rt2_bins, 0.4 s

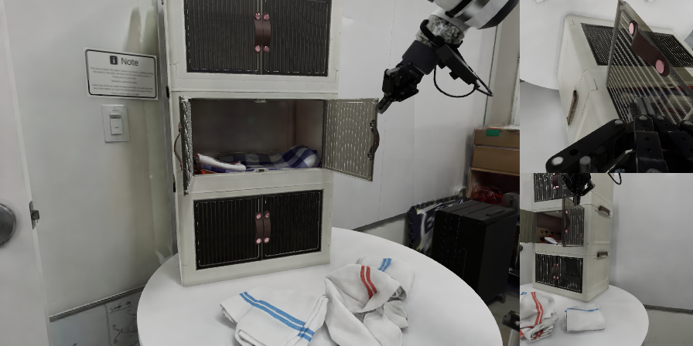R 542 -164 491, 51 27 -82, -2 95 30, 0. Camera 38 522 485, 82 -53 -20, -54 -84 0

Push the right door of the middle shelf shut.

0 128 128 128 128 128 129 255
